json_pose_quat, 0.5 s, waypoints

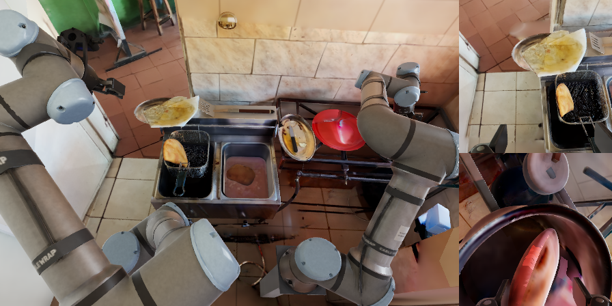R 599 -833 969, -25 -37 -90, -50 -74 44, 66. L 380 339 1346, 48 -1 -88, -3 -100 -1, 87. Camera -145 -25 1835, 56 0 -83, 2 -100 1
{"right": {"position": [0.599, -0.833, 0.969], "rotation": [0.217, 0.931, -0.284, -0.067], "gripper": 0.066}, "left": {"position": [0.380, 0.339, 1.346], "rotation": [0.000, -0.968, 0.017, -0.249], "gripper": 0.087}}

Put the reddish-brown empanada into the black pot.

{"right": {"position": [0.599, -0.821, 0.976], "rotation": [0.201, 0.936, -0.282, -0.061]}, "left": {"position": [0.387, 0.337, 1.386], "rotation": [0.000, -0.969, 0.017, -0.248]}}
